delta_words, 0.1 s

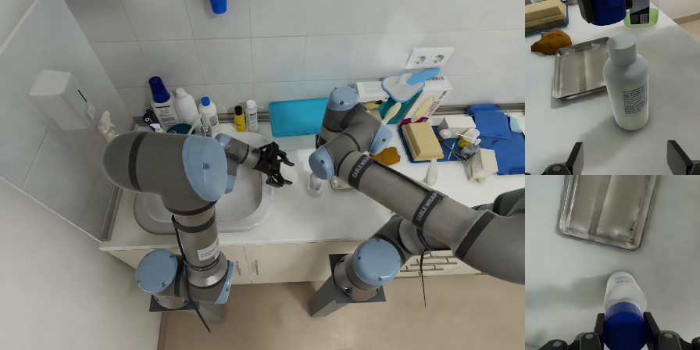R 205 839 557, 0 100 0, 29 0 -96, 37. L 101 928 569, 81 58 -4, -14 14 -98, 75. Camera 1015, -1 85 52, 100 1 0

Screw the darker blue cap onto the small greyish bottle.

R left 2 down 1 near 4 ccw 3 close 37 L right 9 down 3 near 6 tipnear 3 ccw 2 tipright 2
